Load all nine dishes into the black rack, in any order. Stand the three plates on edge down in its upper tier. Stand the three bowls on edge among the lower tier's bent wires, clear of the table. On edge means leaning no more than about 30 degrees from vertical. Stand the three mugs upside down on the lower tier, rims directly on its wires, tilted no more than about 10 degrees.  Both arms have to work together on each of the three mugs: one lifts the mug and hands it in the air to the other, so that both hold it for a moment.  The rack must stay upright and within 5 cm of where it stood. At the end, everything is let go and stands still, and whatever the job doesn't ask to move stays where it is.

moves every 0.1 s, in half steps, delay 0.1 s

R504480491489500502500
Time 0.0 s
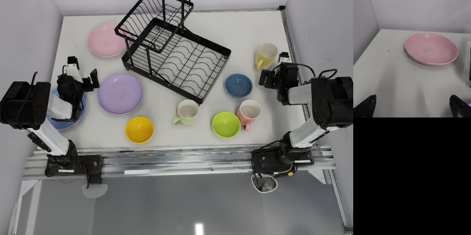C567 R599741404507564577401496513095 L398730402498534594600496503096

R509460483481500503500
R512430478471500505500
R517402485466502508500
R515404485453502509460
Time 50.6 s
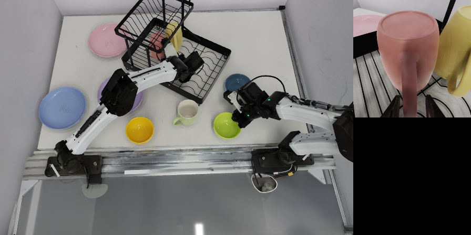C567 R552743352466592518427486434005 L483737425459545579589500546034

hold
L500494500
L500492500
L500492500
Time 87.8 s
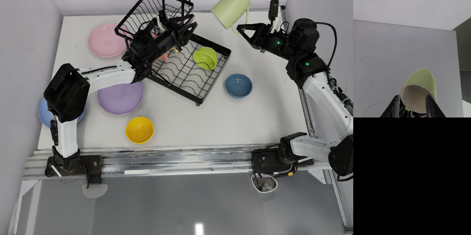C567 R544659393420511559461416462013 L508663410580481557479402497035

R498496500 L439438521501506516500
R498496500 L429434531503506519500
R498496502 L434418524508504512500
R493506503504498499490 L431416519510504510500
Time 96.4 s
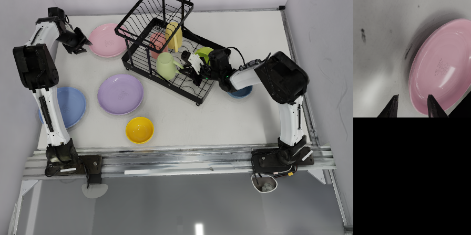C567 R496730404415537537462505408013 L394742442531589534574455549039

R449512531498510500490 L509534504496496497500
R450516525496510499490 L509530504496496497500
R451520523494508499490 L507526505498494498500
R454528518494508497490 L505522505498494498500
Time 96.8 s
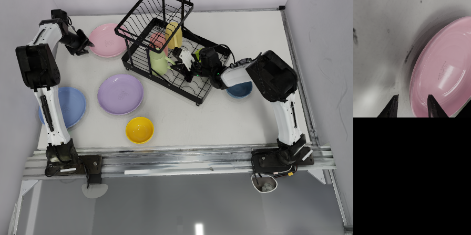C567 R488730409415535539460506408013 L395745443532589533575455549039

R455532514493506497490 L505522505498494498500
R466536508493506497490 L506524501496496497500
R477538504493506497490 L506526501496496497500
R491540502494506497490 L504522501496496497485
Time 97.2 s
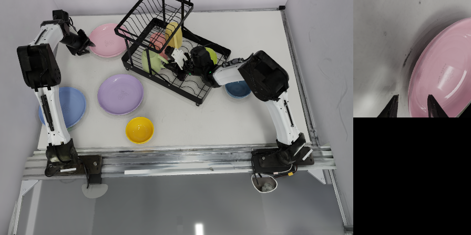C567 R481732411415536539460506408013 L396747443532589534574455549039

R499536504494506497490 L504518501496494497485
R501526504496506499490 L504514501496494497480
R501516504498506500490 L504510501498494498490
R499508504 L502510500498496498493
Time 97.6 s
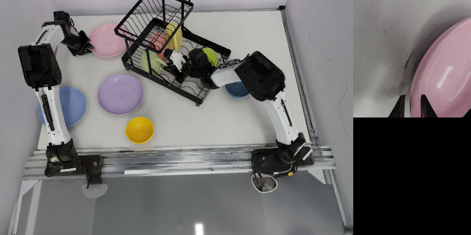C567 R481736410416538539460505408013 L396748443532589534574455549016

R499506504 L502510500
R499506504 L502510498
R499506504 L502510498
R499506504500504502523 L502510498496496497494
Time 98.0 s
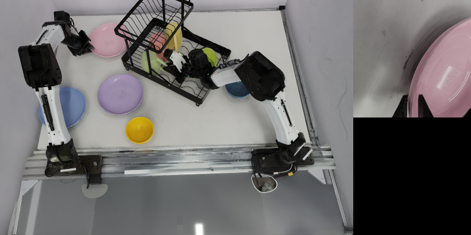C567 R481736410416538539460505409013 L396748444532588534574454550016

R501504504500504502523 L501510496496496497494
R501502504500504502520 L501508496
R513530498491504492500 L500504498
R520550494487504485500
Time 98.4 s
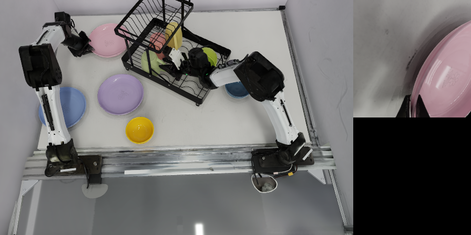C567 R478730412414529541459507409035 L396749444532589534573454552010

R520552494487502485500
R518552493487502485500 L500498500500502500491
R516548493489502486500 L502498500500502500491
R514542490490500488500 L500500498500500502495
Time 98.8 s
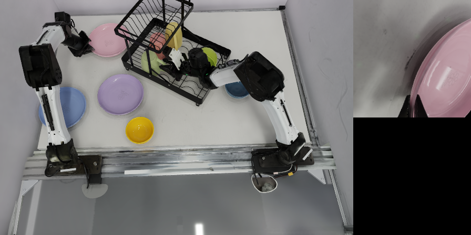C567 R479732411414532541459505409035 L396749444533588534572453551006

R512532492494500491500 L497500495498500502495
R509522496495500495500 L497502495498500502495
R503510496 L499502496
L498500498
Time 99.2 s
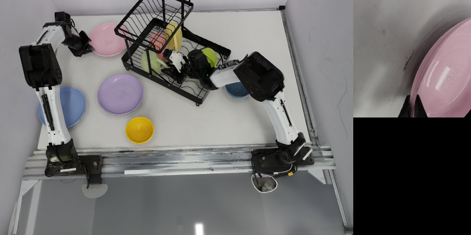C567 R480736410416537539459503409035 L396749444533588534572453551006

R514494492 L498476498
R529486485 L498450500
R540476481 L498422502502500500495
R541444488507500505500 L495396505506502501495
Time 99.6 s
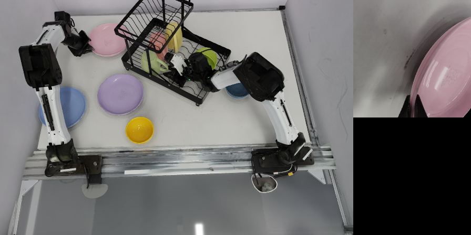C567 R484743406418543537459501409035 L396747444532589533572455552006

R528418501511500508500 L497398507508502500495
R524412503511500508500 L497380516517504497496
R521416498511498508500 L499362526527508495496
R525424488507496505500 L500346531534510494496
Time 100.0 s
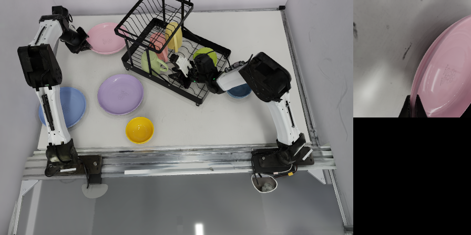C567 R489738405418542539458502409035 L396741443531590529573457554006

R520436494507496505500 L501356529534510494496
R512442500507496505500 L501364527534510494496
R513438494506496503500 L503352529538512493496
R519436483502494500500 L503336535544514492496
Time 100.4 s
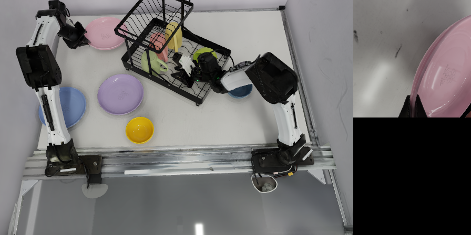C567 R491735403418543539458502409035 L396735444531589532574456550006

R517434485504494501500 L501344535542512492496
R507436495505494505500 L501360529538510491496
R510438492506494503500 L501350527543512490496
R512454490 L501360525540512491496
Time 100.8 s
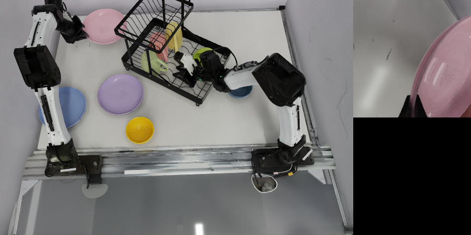C567 R493731401419545537459501409035 L396727447533587538575452545006

R513442474498494498500 L504338531547516491496
R508438479 L504344531544514492496
R503444484504494503500 L503356525542512492496
R502446470500494498500 L506354522544514492496
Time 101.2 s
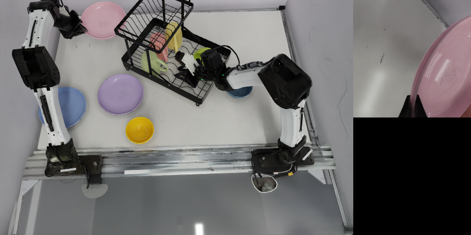C567 R495727399420547537459501409035 L396719449535583544576447538006

R501452451495492493500 L508340524549516491496
R502452458497492493500 L506350523546516493496
R499450471500494498500 L504360523544512492496
R500462488 L503372519540510493496
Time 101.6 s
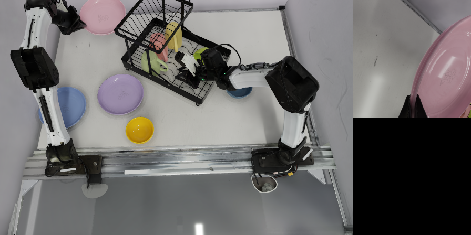C567 R495724394421551533461499408035 L397714451538580547576444533006

R497470473499496496505 L508352522546514493496
R495466475500496498505 L506358522544514494496
R488456459499496494500 L511334529554518494496
R488450469 L510344524550516495496
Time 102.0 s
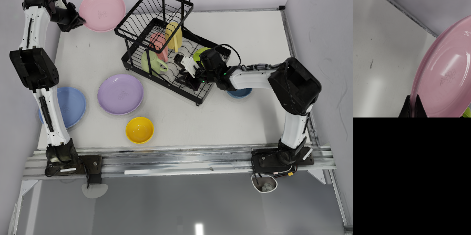C567 R496726390423556530462497407039 L398709452540576551577442527006

R487448463499496496500 L514340523552518494496
R490446480 L509356518548514495496
R482448468497498495500 L521336520556518494496
R480444478 L519348516552516496496
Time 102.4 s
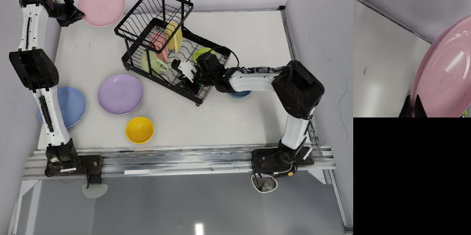C567 R496726384426562526464496407039 L399704454542572555577439521006

R478440488 L516356513548514495496
R476440475500500502500 L528342514554518496496
R481442484 L527356509547518497496
R476440477500500502500 L533352510551520498496
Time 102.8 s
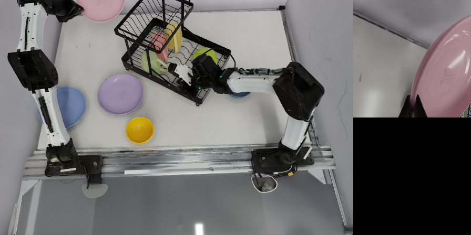C567 R494726379429567523465495406039 L400698456544567560577438514006

R466442463498498498500 L547338509557524499496
R470442474 L545342509555522498496
R476444485 L542348504551522498496
R478454477498500500500 L554342504555524498496
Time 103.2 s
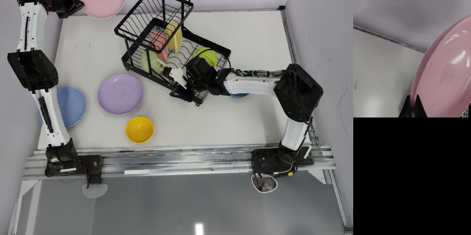C567 R490724373431570519468495405039 L403692458546562563578437505006

R483458484 L542358502549522499496
R476454479498502502500 L546356503551522500496
R466458467494500499500 L565344500557528501496
R472462476 L557346501555524500496
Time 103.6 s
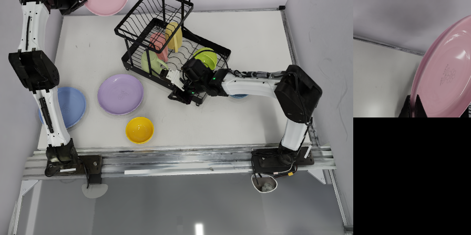C567 R489724370434573518468493406039 L406689459549558565578438498006

R476464487 L547352497551522500496
R488476500 L532360492545518498496
R481486484495500495500 L542346494553522500496
R480484488 L540350493551520500496
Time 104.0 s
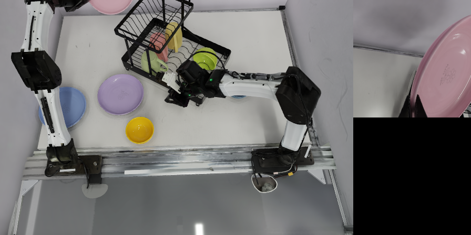C567 R487722367435574515469492405039 L411687460552555566578438490006

R479480492 L534352492551518500496
R487478495 L529358489545516498496
R485478493500502502500 L535354488547518499496
R470480476496500497500 L557346489557524503496
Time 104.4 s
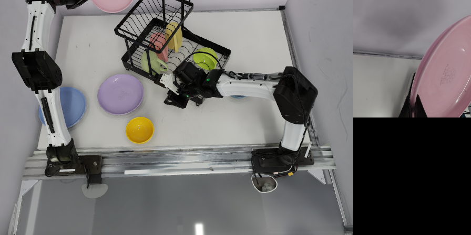C567 R486723365437576514468491406039 L413684461553552567578440485006

R470478478 L555350490555524502496
R472478485 L549354489551522500496
R476484479494500497500 L560348487555524500496
R480482486 L543352486553520500496
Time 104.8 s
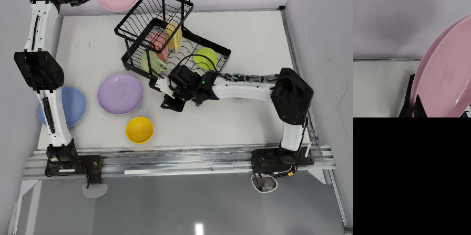C567 R483723360439578511470490405039 L419682462556548567578442476006

R479480492 L535356486551518500496
R482480488498502500500 L536358484549518499496
R473486481496500497500 L556352482557524501496
R472482485 L552358482553522500496
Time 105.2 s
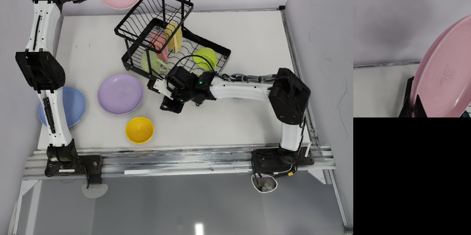C567 R482724359442581510469489405039 L422678463557544569578445470006

R476482489 L547364480549522499496
R478488486496502497500 L559358479555524500496
R481484492 L543362480551522500496
R477482492 L543362480551520500496
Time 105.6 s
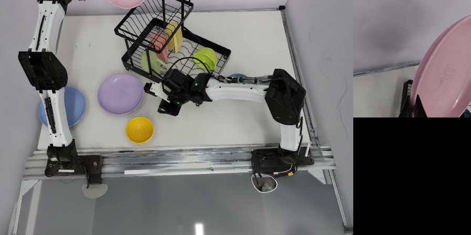C567 R479725356444582508470489405039 L428675464561538569577449461006

R473488481494500497500 L561360477558526503496
R476486485 L553364478555522502496
R466488477494500497500 L572358477563528502496
R477488483 L556368476555524500496
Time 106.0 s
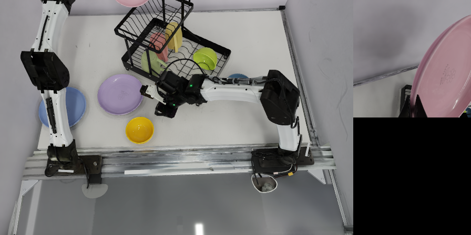C567 R476726354446584506470487405039 L435672464565533569575455451006

R480486488 L543372478551520500496
R480488490498502500500 L555376478559524501496
R473492491498502498500 L574374477569528503496
R469496490 L592376475578532505496
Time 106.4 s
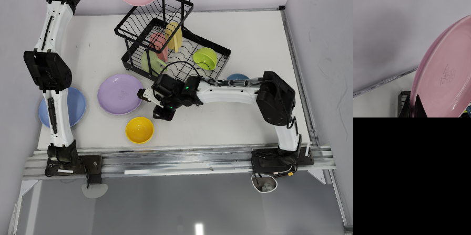C567 R475728352448585504470487406039 L441667464568526568572463442006

R471498490 L597390470577534504496
R481496494498500502500 L577410472566530505496
R480490500 L556420474562524504496
R477486502 L541428477560520503496
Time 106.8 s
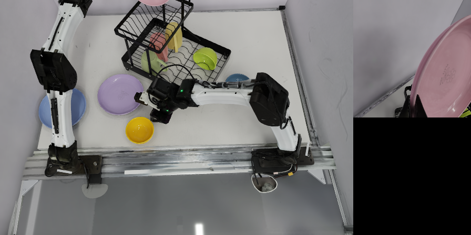C567 R473731350450587503470486405039 L455662462577514563564480426006

R477484502 L534442482555518502496
R478484500 L530440481551516502496
R477480502 L527430479545516500496
R476480499501502506500 L527440479541516500496
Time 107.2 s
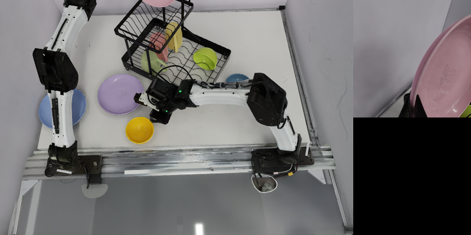C567 R472733350451587503470486406039 L458662462579508561561492422006

R473480501501502506500 L522454480536514501496
R474482499 L521462484536514501496
R476484499 L521466484536512501496
R478484500 L523464484536514501496
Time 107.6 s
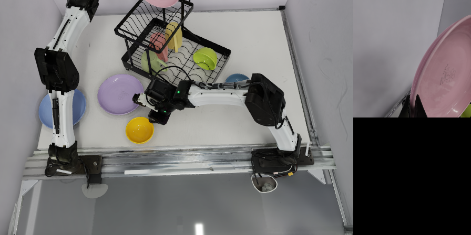C567 R471734349451587502470486406039 L460662462581505559559498419006

R479480502 L518460483533512500496
R479476502501500506500 L514456482529510497496
R479474502501500506500 L507450483527508497496
R479474502501500506500 L505448483525506497496
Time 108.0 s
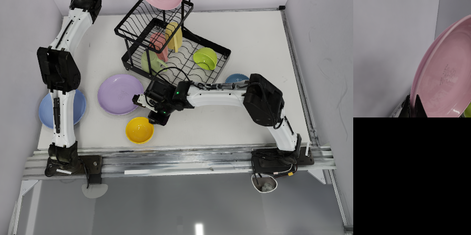C567 R471734349451587502470486406039 L462664462582504557557502418006

R484476501 L506446481523506496496
R488482500 L506448481521506496496
R494490499 L505450483519506497496
R498496498 L503452484517504497496
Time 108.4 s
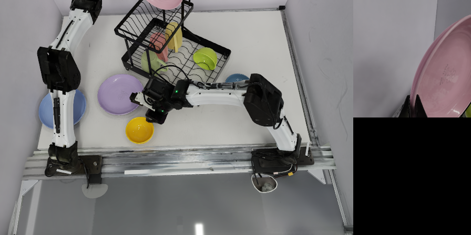C567 R468732350449586503470486406039 L462663461583501556556505417006

L503456486515502499496
L500462490511502498496
L498468491508500500496
L497472493
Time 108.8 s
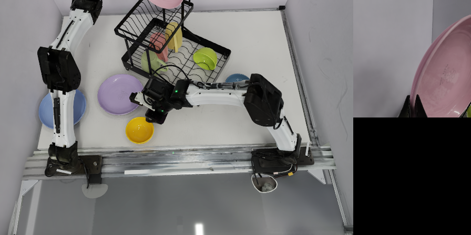C567 R469731350450586503470485406039 L463661461584498554554509416006

L495474493
L495474495
L497476495
L496482497
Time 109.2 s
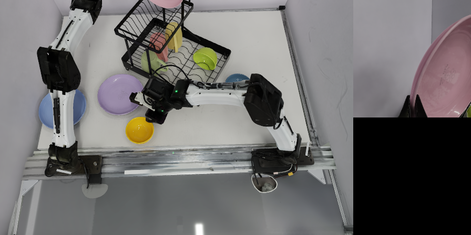C567 R469731350450586503470485406039 L463658460584497554554510416006

L496494499
L497506504
L499512506
L499514506
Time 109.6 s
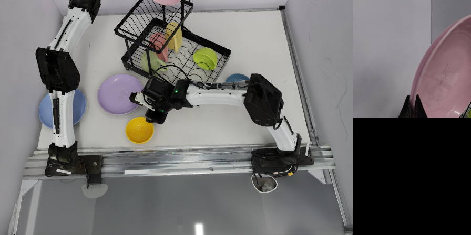C567 R469731350450586503470485406039 L463656459584496554554512417006

L499514504
L499514504
L499514504
L499512504
L501512504
L501512504
L502510502
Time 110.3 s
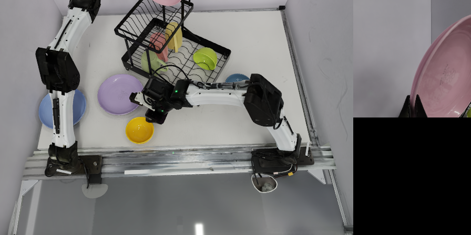C567 R469731350450586503470485406039 L463656459584497554554511416006

L500508502
L499508504
L502508502
L502508502
L502508502
L499508504
L500508502
L500508502
L502508502
L502508502
R489516502 L502526502500506500496
R477532504 L504544503502512500496
R471546505 L502562500502512500496
R469550502 L500576498502512500496
R473540501 L496576499500508500496
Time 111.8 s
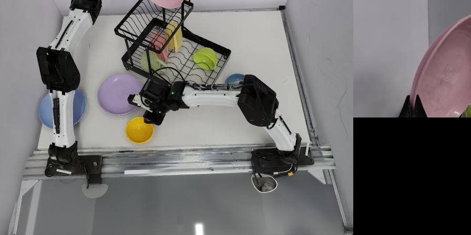C567 R466738350451587502470485406039 L464662458586497550550511414006

R473524503 L492558498
R475510505503502507500 L490532498506502499496
R478506506503502507500 L490524500506500499496
R487502506501502504484 L491520502
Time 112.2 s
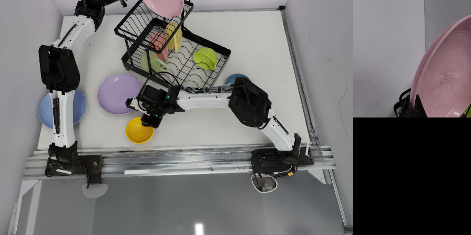C567 R463742350451587502470485406039 L464668458588495548548512413006

R491500504501502504484 L493520503
R495498503501502504490 L493520503
R497496504 L493520503
L493520505
